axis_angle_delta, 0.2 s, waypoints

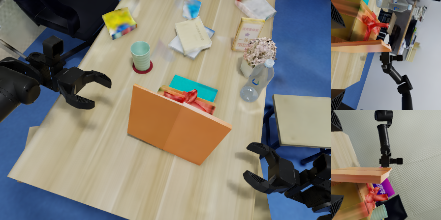R 384 -134 149, 11 99 11, 94 -7 -34, 94. L 422 292 204, -7 -99 -12, -95 2 32, 94. Camera 160 24 750, 44 14 -89, 31 -95 0

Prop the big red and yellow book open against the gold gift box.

done
